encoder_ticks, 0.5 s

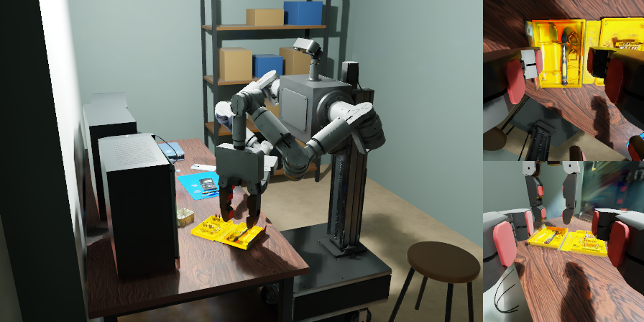R joints -33 94 -51 -97 129 -77 -56, 361 116 127, 58 81 -9, 82 -58 -1, 106. L joints -151 -83 138 -92 -56 124 -103, 444 296 80, 0 -1 -100, 60 -80 0, 88. Camera 935 1680 852, -32 -88 -34, -94 34 0
1674,3114,1469,941,3520,1174,1407,106,330,1101,3616,1006,1408,3458,879,88

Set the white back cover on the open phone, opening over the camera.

1671,3113,1469,946,3518,1174,1411,106,302,1099,3614,1018,1385,3465,874,106
